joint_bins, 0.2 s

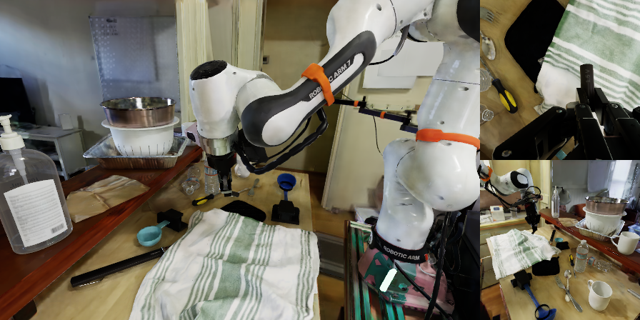R joints 13 -7 10 -134 -23 120 7, 452 113 194, 5 -37 -93, -47 81 -35, 14. Camera 208 629 519, 35 -86 -38, -92 -39 4

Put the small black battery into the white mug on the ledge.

118 128 118 133 124 141 127 0
